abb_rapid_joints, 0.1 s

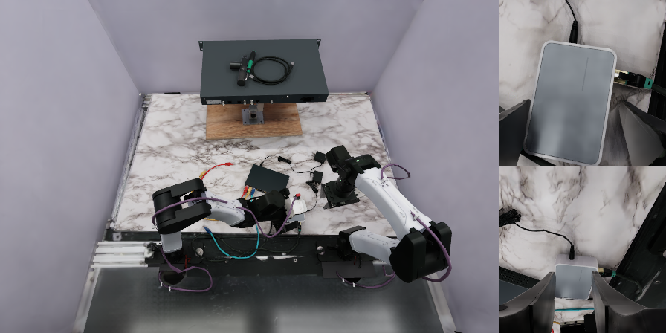R joints 17 64 49 -74 6 97, 152 -239 103, 3 -10 -99, -98 -17 -1, 35. L joints -73 104 43 28 3 7, 132 -112 25, 21 -81 -55, -98 -20 -8, 87. Camera -171 38 933, 49 -1 -87, -1 -100 0
T_ROB_R: MoveAbsJ [16.7,64.1,49.1,-74.3,6.5,96.8], vmax, fine, tool0;
T_ROB_R: g_MoveTo 35.0;
T_ROB_L: MoveAbsJ [-72.7,103.5,42.8,27.8,2.5,6.8], vmax, fine, tool0;
T_ROB_L: g_MoveTo 87.4;

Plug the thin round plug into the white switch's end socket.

T_ROB_R: MoveAbsJ [16.8,64.1,48.8,-74.2,6.1,96.8], vmax, fine, tool0;
T_ROB_R: g_MoveTo 35.7;
T_ROB_L: MoveAbsJ [-72.5,94.5,44.6,18.3,2.8,6.6], vmax, fine, tool0;
T_ROB_L: g_MoveTo 86.9;
